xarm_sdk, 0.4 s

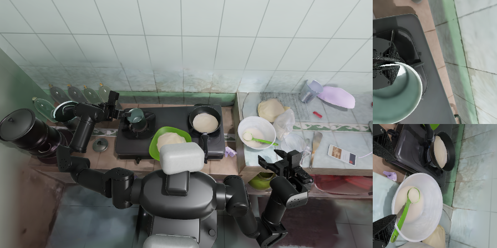R 269 -441 387, 75 33 -57, 39 -92 -1, 92. L 534 382 275, 50 -31 -81, -36 -92 13, 6. Camera -128 -41 1395, 47 3 -88, 6 -100 0
right.set_servo_cartesian([269.2, -441.3, 387.0, -178.6, -55.3, 21.9])
right.set_gripper_position(850)
left.set_servo_cartesian([534.3, 381.6, 274.5, 171.1, -35.2, -16.4])
left.set_gripper_position(60)

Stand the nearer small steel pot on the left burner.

left.set_servo_cartesian([532.6, 381.9, 264.0, 171.0, -34.8, -16.4])
left.set_gripper_position(0)
